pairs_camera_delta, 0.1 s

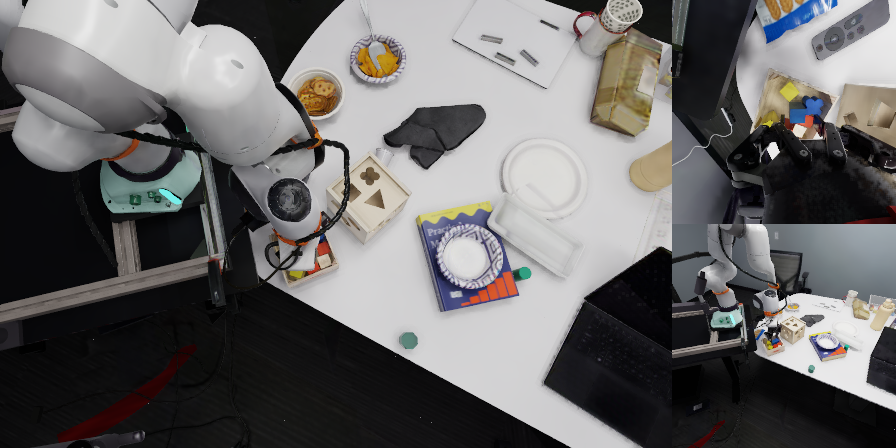R -69 48 988, 1 25 97, 73 -66 16, 53. Camera 1054, 0 -24 -97

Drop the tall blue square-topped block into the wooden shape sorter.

position x=+1 y=+2 z=+10 rotation rx=+0.1 ry=-0.1 rz=-0.1 grip=-1
